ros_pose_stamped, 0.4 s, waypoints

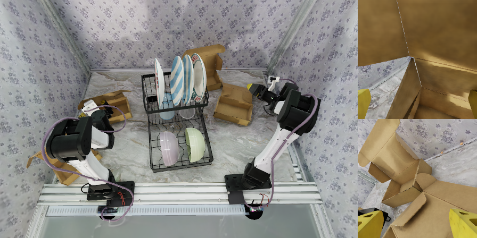R 459 -409 113, 79 59 -16, 32 -63 -71, 61. L 377 411 111, 81 56 -17, 57 -82 7, 91. Camera -141 9 852, 50 -3 -86, -6 -100 -1
right_pose: {position: {x: 0.4588, y: -0.4089, z: 0.1133}, orientation: {x: -0.761, y: 0.061, z: -0.484, w: 0.428}}
right_gripper: {position: 0.0605}
left_pose: {position: {x: 0.3774, y: 0.4110, z: 0.1108}, orientation: {x: -0.722, y: -0.251, z: -0.622, w: 0.170}}
left_gripper: {position: 0.0913}

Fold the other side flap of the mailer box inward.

right_pose: {position: {x: 0.4495, y: -0.4261, z: 0.0952}, orientation: {x: -0.781, y: 0.182, z: -0.436, w: 0.409}}
right_gripper: {position: 0.0599}
left_pose: {position: {x: 0.3874, y: 0.4029, z: 0.1117}, orientation: {x: -0.733, y: -0.245, z: -0.613, w: 0.165}}
left_gripper: {position: 0.0802}
